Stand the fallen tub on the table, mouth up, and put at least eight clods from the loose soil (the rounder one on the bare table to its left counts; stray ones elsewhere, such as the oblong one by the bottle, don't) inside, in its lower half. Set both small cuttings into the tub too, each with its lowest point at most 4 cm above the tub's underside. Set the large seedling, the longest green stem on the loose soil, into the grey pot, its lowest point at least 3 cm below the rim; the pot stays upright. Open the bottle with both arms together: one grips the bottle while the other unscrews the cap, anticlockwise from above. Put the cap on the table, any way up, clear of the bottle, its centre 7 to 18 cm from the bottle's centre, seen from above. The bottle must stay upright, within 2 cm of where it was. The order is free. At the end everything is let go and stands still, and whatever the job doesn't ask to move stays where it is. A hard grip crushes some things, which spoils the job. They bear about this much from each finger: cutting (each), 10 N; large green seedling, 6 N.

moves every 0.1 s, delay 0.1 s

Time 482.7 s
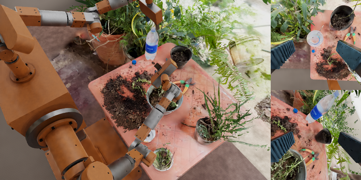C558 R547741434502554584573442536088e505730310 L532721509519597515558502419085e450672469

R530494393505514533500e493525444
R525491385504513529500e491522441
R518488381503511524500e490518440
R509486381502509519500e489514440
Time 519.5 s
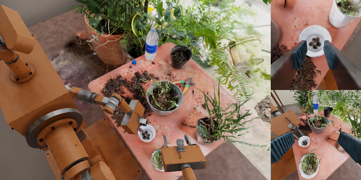C558 R549728330494550586600500507088e496742257 L515776358544588482465498406033e410736396

L467539590509500515500e492512537
L453542622510499519500e489513552
L444532639510499520500e487511560
L439516639508499519500e487507562
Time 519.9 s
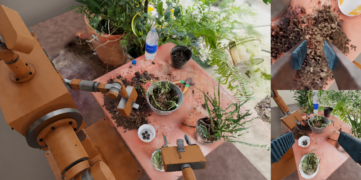C558 R549728330494550586600500507088e496742257 L499791398523597493464501407033e407739409

L442501623505499516500e488502558
L453492596503499512500e491499547
L471491558502499507500e495498529
L490496522e498499511
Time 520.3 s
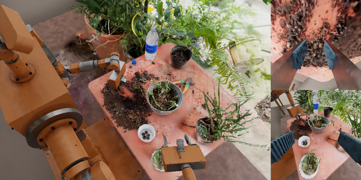C558 R549728330494550586600500507088e496742257 L476791446500600500466500406033e403740430

L499499504
hold
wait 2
L500508500e498501499
L501521499e495502498
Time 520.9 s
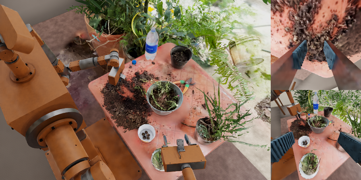C558 R549728330494550586600500507088e496742257 L476792447501600500466500406033e402740432

L500524499e494502497
L498513499e496502498
L499503500
hold
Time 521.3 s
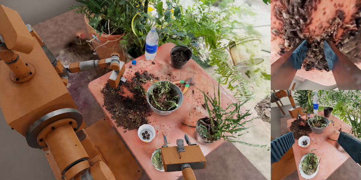C558 R549728330494550586600500507088e496742257 L476798446500600500465500406033e401741431

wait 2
L500500500500500500494
L500500500500500500494
L500500500500500500487
L500500500500500500487
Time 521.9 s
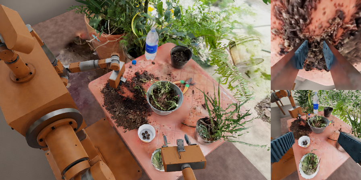C558 R549728330494550586600500507088e496742257 L476798446500600500465500406024e401741431

L500500500500500500487
L500500500500500500489
L500500500500500500491
L500500500500500500494
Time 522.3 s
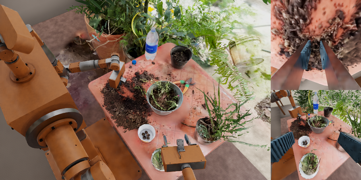C558 R549728330494550586600500507088e496742257 L476798446500600500465500406018e401741431

L500500500500500500494
L500500500500500500504
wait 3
L500494500
L500488500
